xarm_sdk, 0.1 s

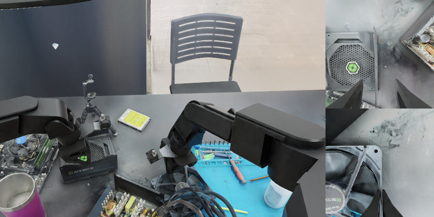R 489 -85 31, -12 25 -96, 88 47 1, 3. L 478 149 121, 8 -25 -96, -96 -28 -1, 45. Camera 12 -26 761, 71 -4 -70, -2 -100 4
right.set_servo_cartesian([488.8, -85.4, 31.4, 179.1, -16.0, 118.0])
right.set_gripper_position(27)
left.set_servo_cartesian([477.6, 149.0, 121.0, -179.6, -15.4, -73.6])
left.set_gripper_position(381)

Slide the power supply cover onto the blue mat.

right.set_servo_cartesian([485.1, -86.2, 25.4, 179.6, -16.2, 117.4])
right.set_gripper_position(0)
left.set_servo_cartesian([477.7, 148.7, 112.6, -179.9, -15.5, -73.3])
left.set_gripper_position(375)
